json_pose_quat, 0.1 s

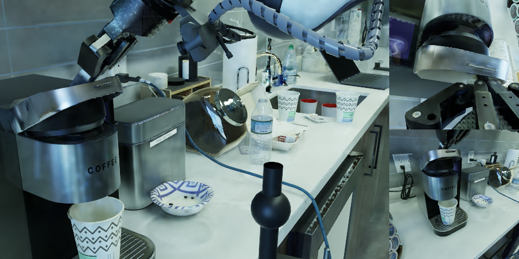R 613 497 371, 62 25 -74, -38 92 -1, 0. Camera 165 862 486, 55 -77 -31, -81 -58 0
{"arm": {"position": [0.613, 0.497, 0.371], "rotation": [0.355, -0.186, 0.914, 0.064], "gripper": 0.000}}

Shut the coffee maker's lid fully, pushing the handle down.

{"arm": {"position": [0.586, 0.488, 0.333], "rotation": [0.334, -0.189, 0.921, 0.067]}}
